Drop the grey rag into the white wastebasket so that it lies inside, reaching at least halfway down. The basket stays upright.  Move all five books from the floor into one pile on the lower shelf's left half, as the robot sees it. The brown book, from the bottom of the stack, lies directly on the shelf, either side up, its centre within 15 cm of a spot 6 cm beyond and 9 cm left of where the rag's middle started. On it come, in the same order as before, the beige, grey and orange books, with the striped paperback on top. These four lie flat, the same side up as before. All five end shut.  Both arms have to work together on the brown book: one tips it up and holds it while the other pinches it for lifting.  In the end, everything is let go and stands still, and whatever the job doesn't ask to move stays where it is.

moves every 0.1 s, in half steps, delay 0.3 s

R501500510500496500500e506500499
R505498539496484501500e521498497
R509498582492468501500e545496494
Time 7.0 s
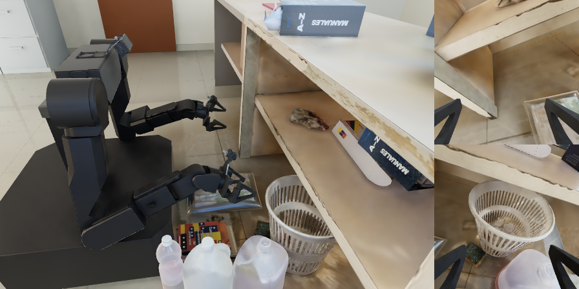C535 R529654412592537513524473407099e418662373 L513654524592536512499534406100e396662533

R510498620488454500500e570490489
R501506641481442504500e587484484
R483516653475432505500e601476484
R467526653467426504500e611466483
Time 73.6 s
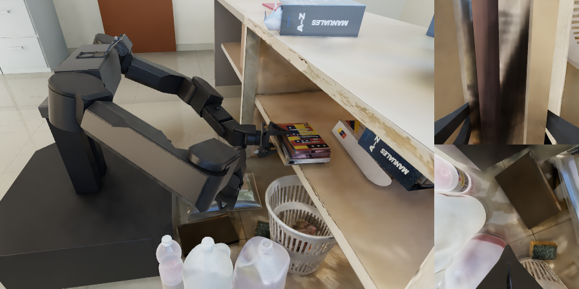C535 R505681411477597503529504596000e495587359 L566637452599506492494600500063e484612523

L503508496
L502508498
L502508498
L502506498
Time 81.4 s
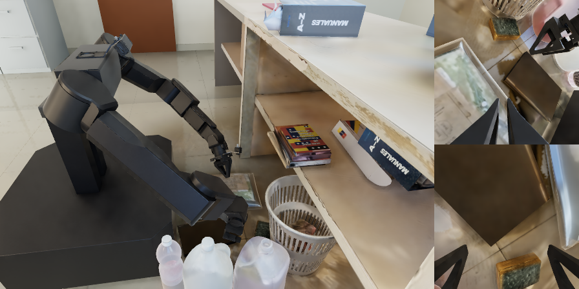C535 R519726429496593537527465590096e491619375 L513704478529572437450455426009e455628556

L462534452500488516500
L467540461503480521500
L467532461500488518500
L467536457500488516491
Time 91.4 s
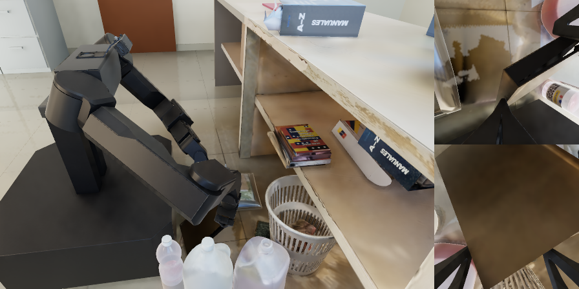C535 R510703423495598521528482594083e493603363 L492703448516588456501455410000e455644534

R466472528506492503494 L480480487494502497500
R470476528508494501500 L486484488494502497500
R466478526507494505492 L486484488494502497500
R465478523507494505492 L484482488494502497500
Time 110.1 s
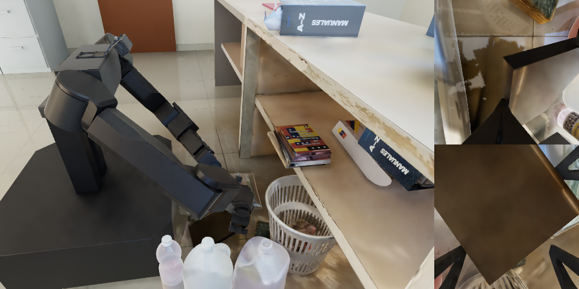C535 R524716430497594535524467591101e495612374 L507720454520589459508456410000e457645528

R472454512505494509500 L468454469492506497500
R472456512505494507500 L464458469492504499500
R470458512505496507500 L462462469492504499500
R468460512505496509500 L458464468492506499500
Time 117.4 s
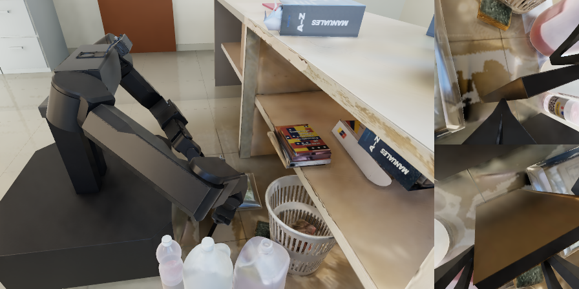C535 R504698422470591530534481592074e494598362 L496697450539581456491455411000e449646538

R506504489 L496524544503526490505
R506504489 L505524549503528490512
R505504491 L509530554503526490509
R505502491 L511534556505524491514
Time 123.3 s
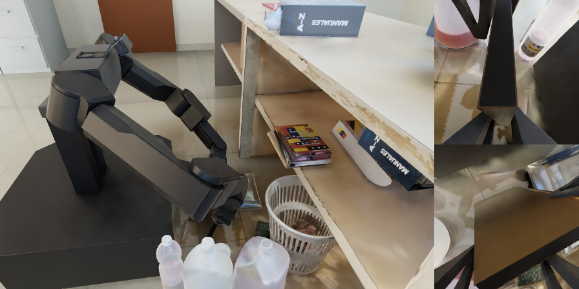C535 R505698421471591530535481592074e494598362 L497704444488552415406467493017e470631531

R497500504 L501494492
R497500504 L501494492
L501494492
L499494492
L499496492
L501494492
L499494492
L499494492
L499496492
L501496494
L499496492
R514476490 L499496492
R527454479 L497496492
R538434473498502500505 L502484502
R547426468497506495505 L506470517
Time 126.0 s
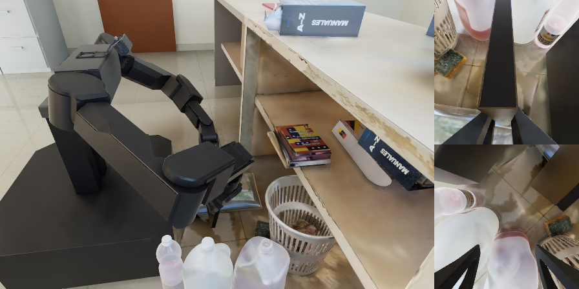C535 R503668403483598507567506574066e486582345 L497687459512570430403492476017e461621556

R489470460482514498500 L498416560518488468490
R497486477494502499500 L496416558518488468490
R504496486 L498420560520488470490
R502500486 L500420559520488470490
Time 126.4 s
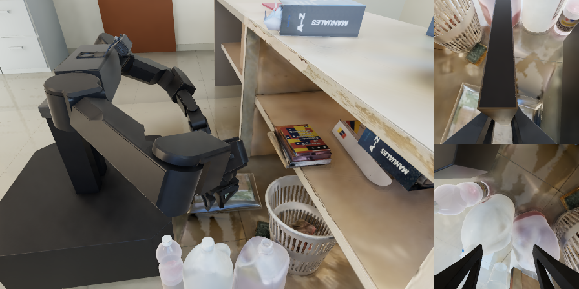C535 R500658395489599493580513558060e483571342 L496675469532576444406516469017e455616565

R500500488 L502422561520488468490
R500498486 L500426563520488470490
R500500488 L497430564522488471490
R501498492 L499428564522486471490
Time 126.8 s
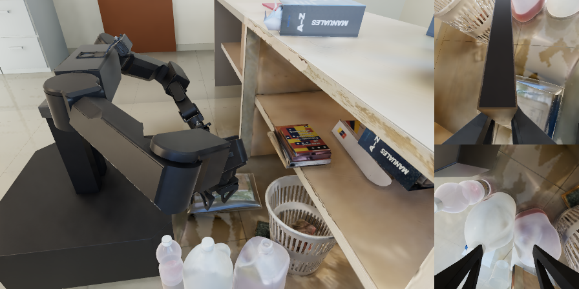C535 R500657395489599492580513558060e483569342 L496664477549577458414537465017e451612571

R502498498 L502428563522486471490
L504430561522486471490
L510434560522486471490
L513436556522486471490
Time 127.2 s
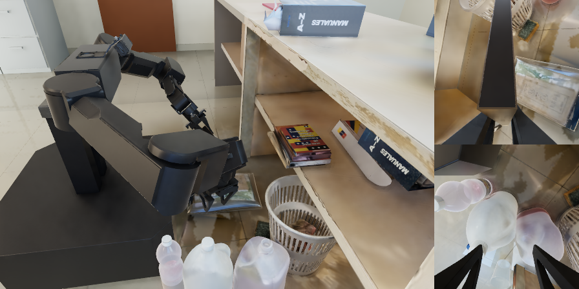C535 R500658393489599492580514558060e482569341 L496653488567570476426558466017e448608575

L521436555524484471490
L525438552524486471490
L532440549524486469490
L534442549524484469490
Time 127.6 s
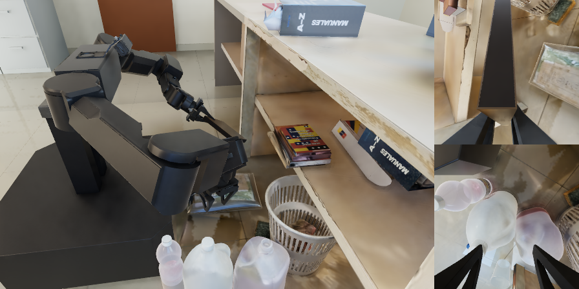C535 R500657393489599492581514558060e482569341 L499641498582557495445578472017e447604577

L538446550524484473490
L544448548524484473490
L556452546522484473490
L563462541519486476490
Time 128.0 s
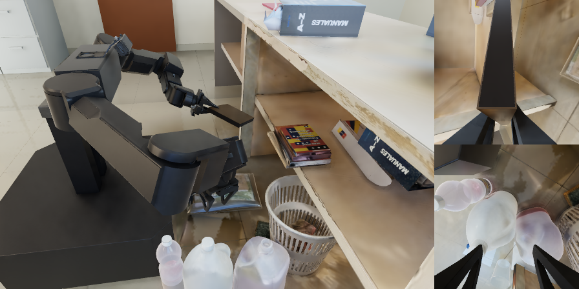C535 R500657393489599492581514558060e482569341 L503632504591541508461590480017e448603577

L574470534515490482490
L580476533510492487490
L566476531508492489490e505502497
L567480529505492491490e505506495
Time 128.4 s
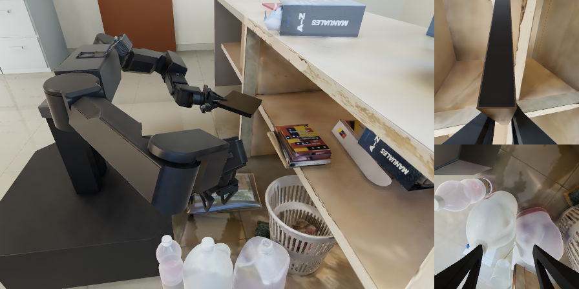C535 R500657393489599491581514558060e482569341 L514626510595523521478597492017e450600576

L571490530501492492490
L575504524502494498490
L551498529502492498490
L554482532503492494490
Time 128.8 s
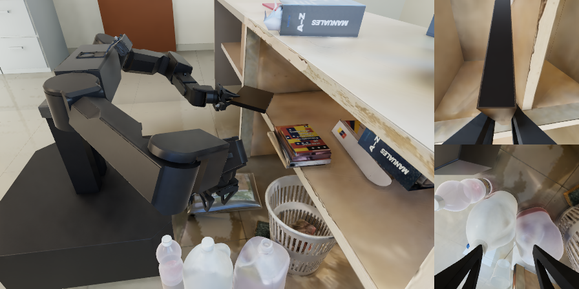C535 R500657393489599491581514558060e482569341 L527624513596517523484599495017e453600575

L569478530501496492490
L585480528501494492490
L558480530503492492490
L558480532503494492490
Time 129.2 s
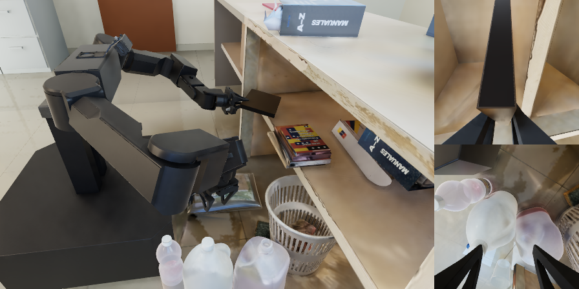C535 R500657393489599491581514558060e482569341 L535628514595519524481598495017e456602572

L568480532503496492490
L583478531501492494490
L558474530501492494490
L558474534501492492490
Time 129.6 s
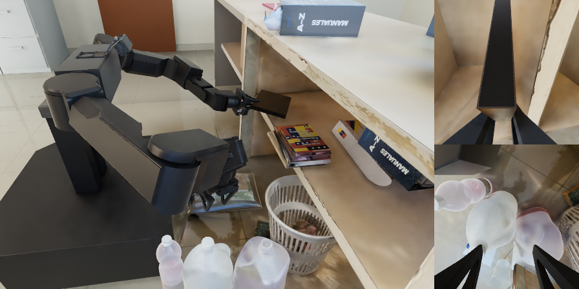C535 R500657393489599491581514558060e482569341 L549630516596518524483598496017e460602568

L568478536503494492490
L584478532503494492490
L558470530501494492490
L549480537501492494490
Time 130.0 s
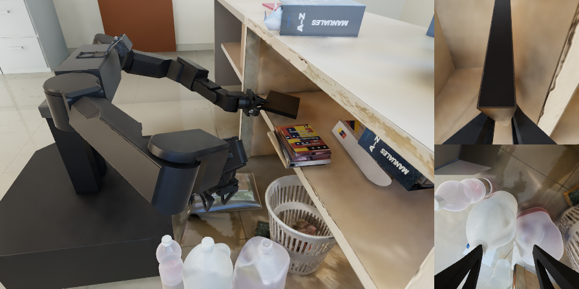C535 R500657393489599491581514558060e482569341 L560632517595517524483598496017e465602563

L547490539501494494490
L550492533501492494490
L531484526501494494490
L517488526501494496490
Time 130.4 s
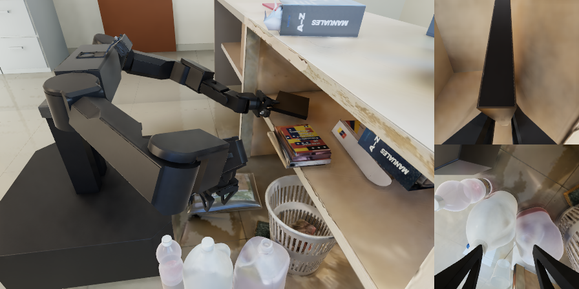C535 R500657393489599491581514558060e482569341 L570633518596516524484599497017e470603558

L511492526501496494490
L509498519501496496490
L505508519
L504508519
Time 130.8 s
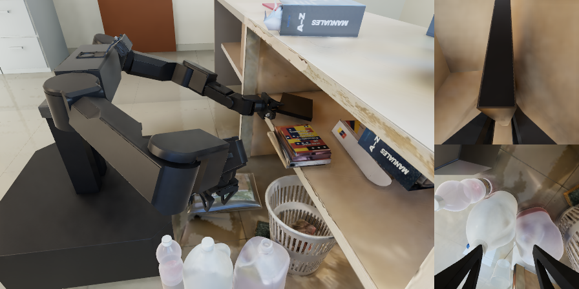C535 R500657393489599491581514558060e482569341 L575636520595515526485599497017e472604554

L502506518
L502510518
L500512518
L500512518
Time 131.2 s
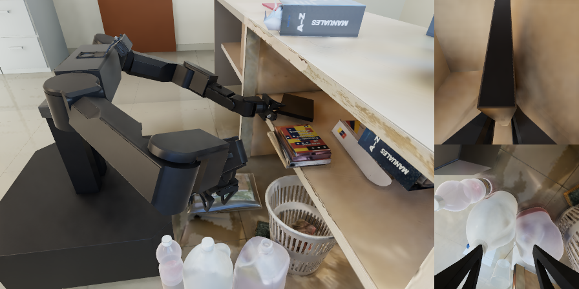C535 R500657393489599491581514558060e482569341 L576637520595514526486599496017e473605553

L498510518
L498508518
L496508518
L496508518
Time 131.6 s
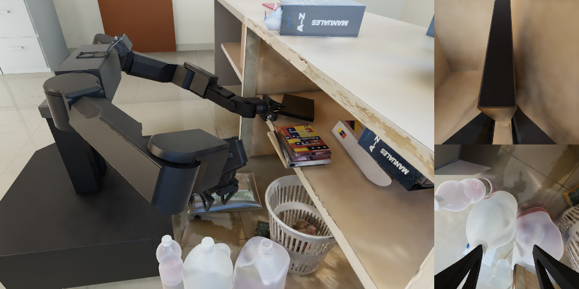C535 R500657393489599491581514558060e482569341 L577638520596513526487599496017e473605552

L496508518
L498508518
L498508518
L498506514
L499504510
L499504510
L499504510
L499502510
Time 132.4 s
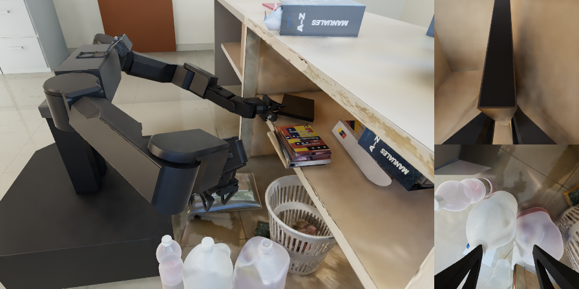C535 R500657393489599491581514558060e482569341 L577638520596513526488599496017e473606552

L499502510
L499500508
L499500506
L499500506
L499500506
L499500506
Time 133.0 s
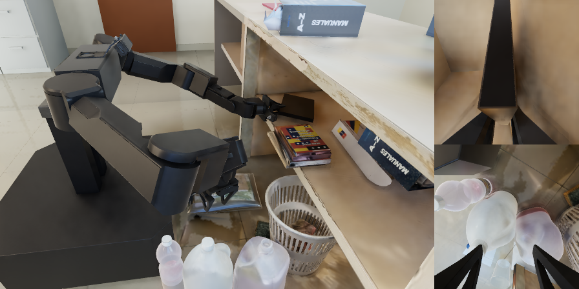C535 R500657393489599491581514558060e482569341 L577638520596513526488599497017e473606553

hold
hold
hold
hold
L502494498498500502514
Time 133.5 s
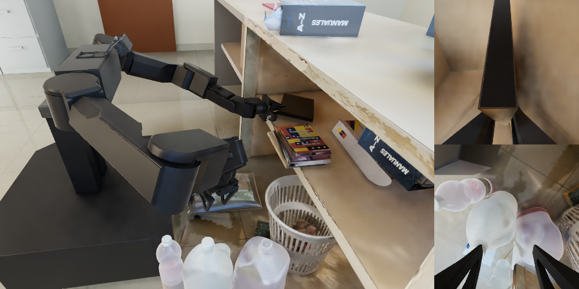C535 R500657393489599491581514558060e482569341 L577638521596513526487599497017e473606553

L502488500497500506512
L502486498496502514520
L505480493493504519511
L505480491495504520515
L504478488496504518510
L502480488496502518515
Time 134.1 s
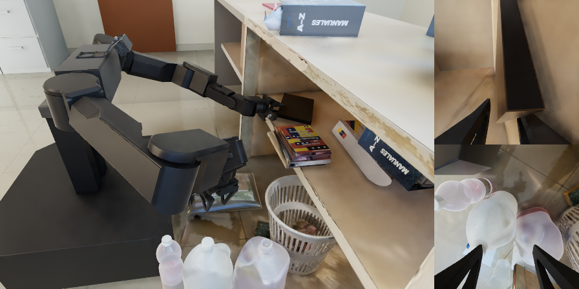C535 R500657393489599491581514558060e482569341 L576640523593524527478597493033e472604554

L500482488496504518510
L485484480494504515507
L467486473496504512500
L452484465497508508500
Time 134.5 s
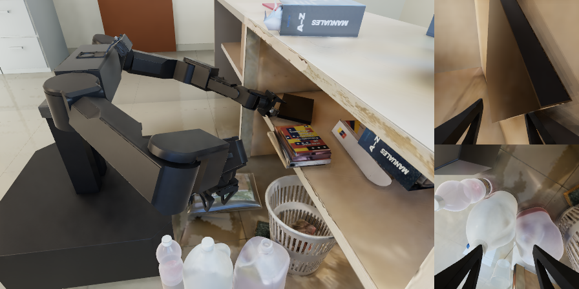C535 R500657393489599491581514558060e482569341 L576640524588539527463592489050e473599556

L445484458497508506500
L438476453498508498500
L432470448499510492500
L442472452499510490500
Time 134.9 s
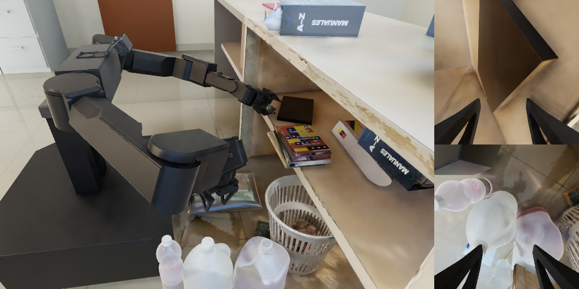C535 R500657393489599491581514558060e482569341 L569639523583548528454588486054e471597559

L447468448500512486500
L444468440502512484500
L442474438502512484500
L454488423500514486509
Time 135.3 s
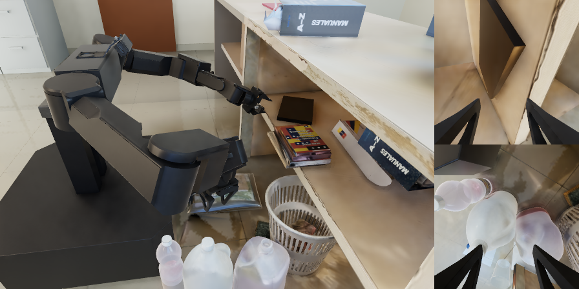C535 R500657393489599491581514558060e482569341 L558636520585545528457589488055e466598564

L462502412500516488509
L467508405500518488505
L471510389498520488508
L472510379498520488508
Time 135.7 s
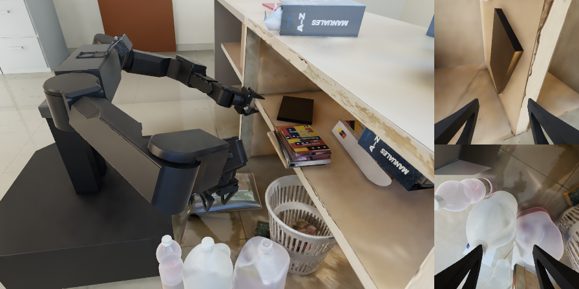C535 R500657393489599491581514558060e482569341 L549632513590535527466594491060e464601565

L472510381498520488505
L480506410497518494500
L483506415499516494507
L486500407500516488507
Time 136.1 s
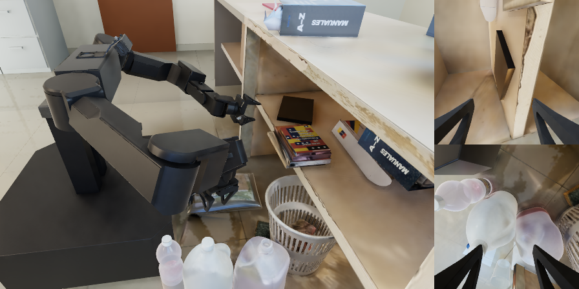C535 R500657393489599491581514558060e482569341 L544634500594526522474597495070e466607561

L483510385497520490505
L490512384497522490509
L500508395499518490508
L505506402499516490504
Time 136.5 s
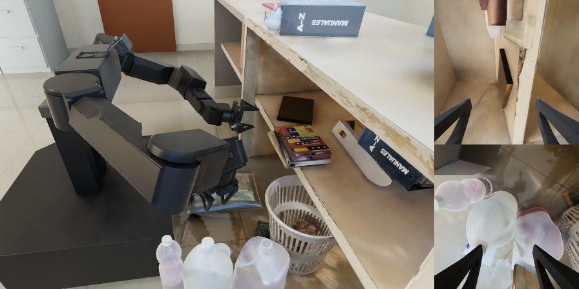C535 R500657393489599491581514558060e482569341 L541635488597520515480598497076e469611554

L512502397497518490509e525526435
L518504399499518492509e523524435
L521502408499516492505
L513492433497512494500
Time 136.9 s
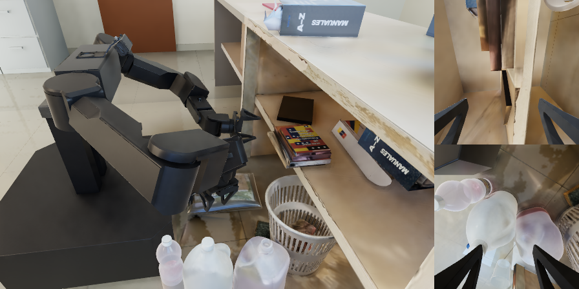C535 R500657393489599491581514558060e482569341 L542637475599514508486599499084e473615546

L512492443497510495508
L514490443499512494508
L513488435499512494505
L508484439499510494500
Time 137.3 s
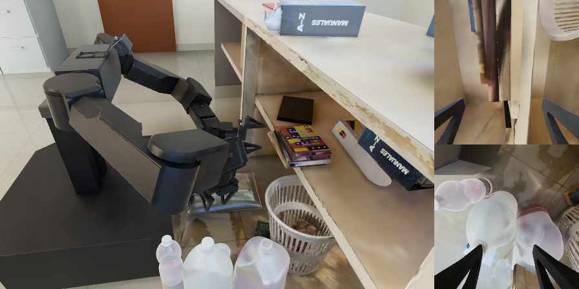C535 R500657393489599491581514558060e482569341 L546639462600510500490600500094e476619536

L505484446499510494500
L505484450499510494500
L502484454499510494500
L503484452499510494500
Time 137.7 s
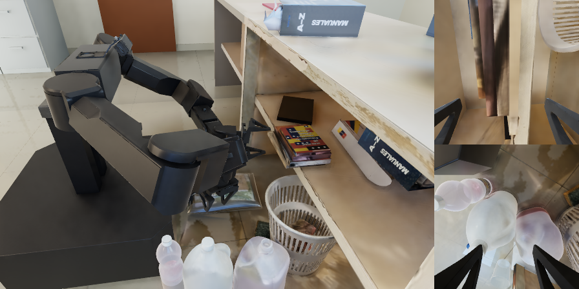C535 R500657393489599491581514558060e482569341 L549640457600508497492600500099e477619532

L503482452499510494500
L501482450499510496500
L498480455499508496500
L497478461499508496500
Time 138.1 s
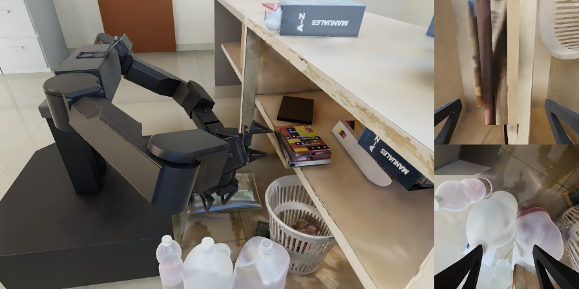C535 R500657393489599491581514558060e482569341 L551641455600507495493600500099e478620530

L497478465499508496500
L497478465499506496500
L497478465499506496500
L495476463497508495500
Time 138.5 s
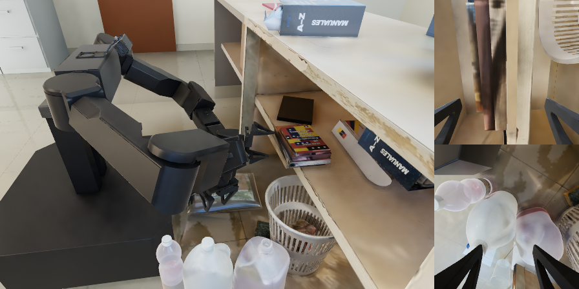C535 R500657393489599491581514558060e482569341 L551641453600507494493600501099e479620528

L496478471499506496500
L498486488
L499494494
L499496496
L499498496
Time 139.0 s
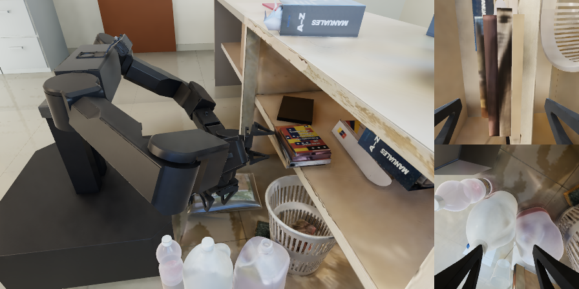C535 R500657393489599491581514558060e482569341 L551639450600506492494600500099e479619526

hold
hold
hold
hold
hold
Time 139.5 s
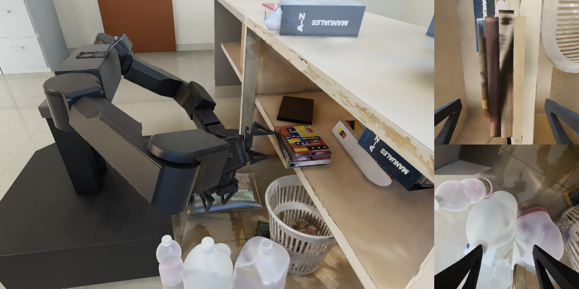C535 R500657393489599491581514558060e482569341 L551639449600505492495600500099e480619526

L520498503
L542498506
L551496509
L548498515
L539500513
L525500511
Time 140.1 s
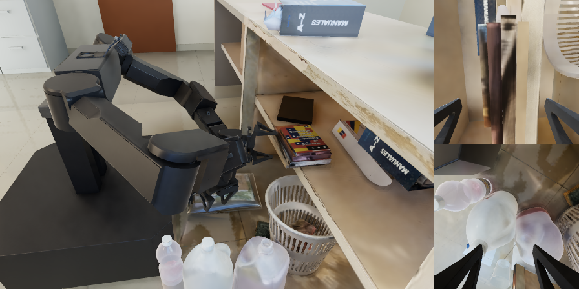C535 R500657393489599491581514558060e482569341 L553638448599504489496600501099e480618525

L521500509
L521500509
L521498507
L521498509
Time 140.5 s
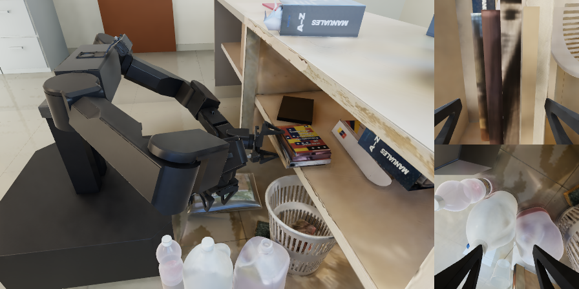C535 R500657393489599491581514558060e482569341 L560638449599504490496600501099e482617523

L521498507
L521498509
L517498508
L511500508
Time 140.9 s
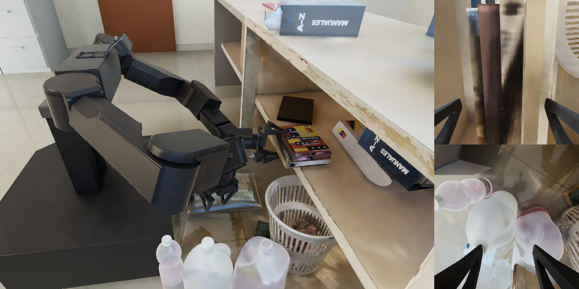C535 R500657393489599491581514558060e482569341 L563638449599504490496600501099e482616522

L505500505
L503498505498498500460
L503498505498498500460
L504500503498498502460
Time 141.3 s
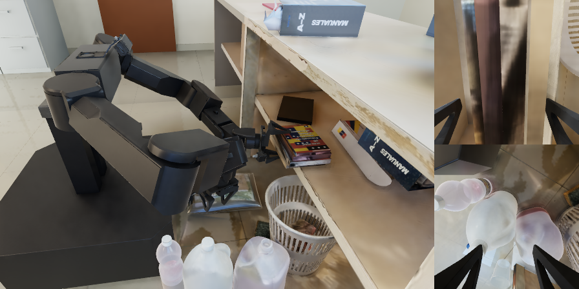C535 R500657393489599491581514558060e482569341 L565638450599504490496600501099e483615521

L504500503498500500460
L504498503498500500460
L501500504498498500460
L501498504498498500460
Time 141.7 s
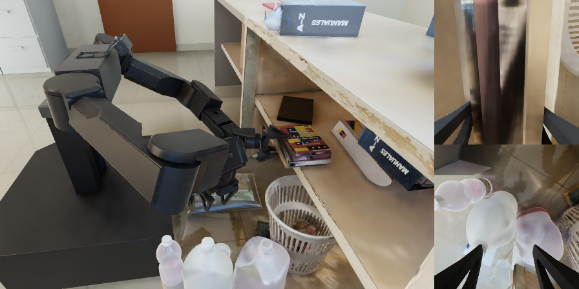C535 R500657393489599491581514558060e482569341 L565638450599504490496600501064e483615521

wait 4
L494472501499500504490
L488442502499500508490
L485418506497502506490
L487402508498504500490
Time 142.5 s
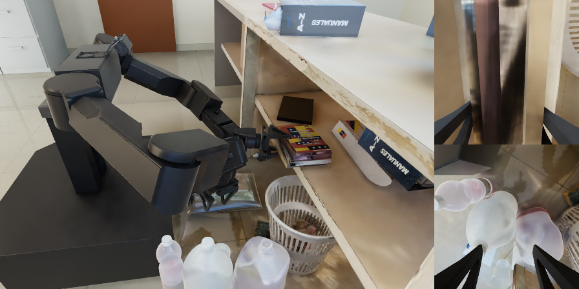C535 R500657393489599491581514558060e482569341 L566638450599504490496600501063e483616521

L502398533499506496490
L511394550497510492490
L518418575499508492490
L520442588499506492490
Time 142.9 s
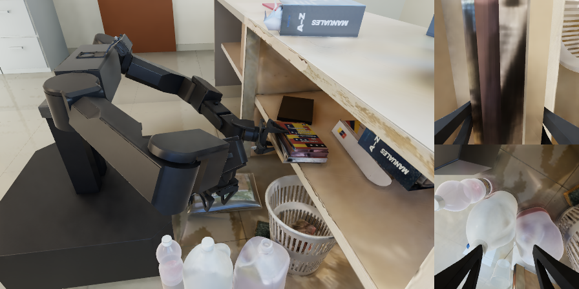C535 R500657393489599491581514558060e482569341 L563633451598517491483599500063e483611526

L520454588501506494490
L519452581501508494490
L522440576499510492490
L522434578497508490490
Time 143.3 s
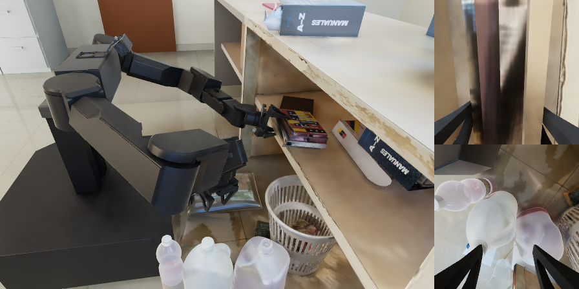C535 R500657393489599491581514558060e482569341 L565627463597518485482598500063e481605538

L523436582499506490490
L523442586499506492490
L526442588499504492490
L528440593499504492490
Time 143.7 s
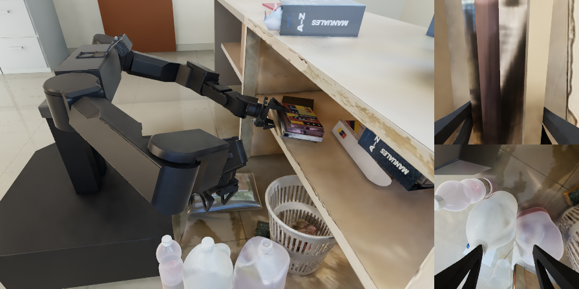C535 R500657393489599491581514558060e482569341 L568626477596520478480598501063e477602549

L529438595501504492490
L529438597501502492490
L531440597499502492490
L531444597499502492490
